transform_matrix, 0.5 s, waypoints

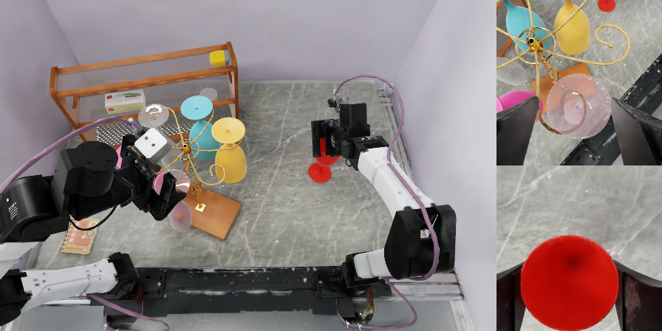R 362 -258 143, 70 9 -71, 13 -99 0, 82. L 131 143 359, 61 -63 -48, -72 -70 0, 82. Camera -189 -3 949, 51 -2 -86, -1 -100 2
right matrix: 0.703 0.128 0.700 0.362 0.093 -0.992 0.089 -0.258 0.706 0.003 -0.709 0.143; gripper: 0.082
left matrix: 0.330 -0.719 0.612 0.131 -0.342 -0.696 -0.632 0.143 0.880 -0.001 -0.476 0.359; gripper: 0.082

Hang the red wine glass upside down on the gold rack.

right matrix: 0.658 0.037 0.752 0.347 -0.160 -0.969 0.187 -0.250 0.736 -0.243 -0.632 0.239; gripper: 0.068
left matrix: 0.447 -0.640 0.625 0.149 -0.098 -0.729 -0.677 0.110 0.889 0.241 -0.389 0.424; gripper: 0.083
